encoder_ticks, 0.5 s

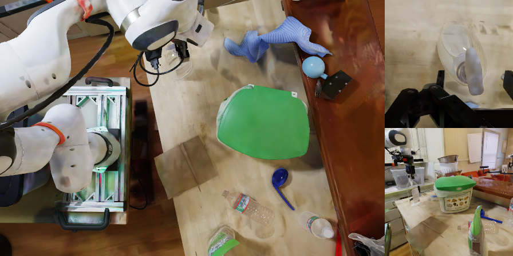R joints 11 -22 31 -133 13 113 18, 311 318 235, -2 0 -100, -27 96 1, 70. Camera 355 -10 1139, 0 8 -100, 100 1 0
2169,1795,2403,531,2200,3329,2253,70

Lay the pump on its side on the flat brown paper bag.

2169,1773,2398,503,2205,3346,2242,71
